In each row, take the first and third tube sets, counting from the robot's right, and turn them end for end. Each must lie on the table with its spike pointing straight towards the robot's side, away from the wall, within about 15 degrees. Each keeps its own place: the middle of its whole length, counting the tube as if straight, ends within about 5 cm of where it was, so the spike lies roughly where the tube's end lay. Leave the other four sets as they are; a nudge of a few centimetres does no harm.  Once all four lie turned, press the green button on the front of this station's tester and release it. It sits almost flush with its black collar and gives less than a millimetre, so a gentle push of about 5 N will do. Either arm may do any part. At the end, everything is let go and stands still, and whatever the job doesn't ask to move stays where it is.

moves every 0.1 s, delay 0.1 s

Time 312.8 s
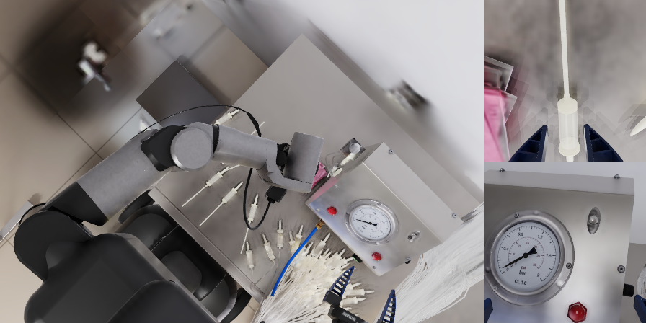C586 R576756202547528584587501451102e480741121 L536804273504600508413500549026e473708271

L499508501
L499504501500500500474
L499502500500500500474
L499501500500500500488
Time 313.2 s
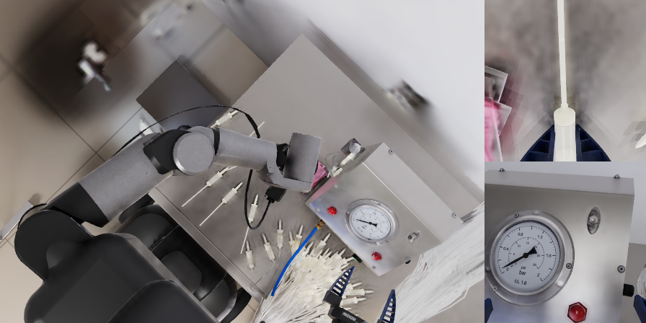C586 R576756202547528584587501451102e480741121 L536807273504600508413500549012e473710270

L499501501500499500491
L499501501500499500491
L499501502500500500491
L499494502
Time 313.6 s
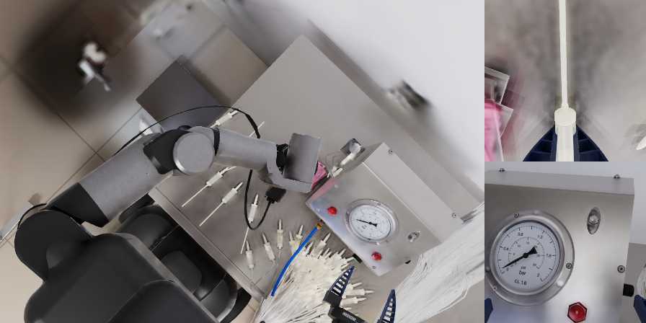C586 R576756202547528584587501451102e480741121 L536807273504600507413500548010e473710270

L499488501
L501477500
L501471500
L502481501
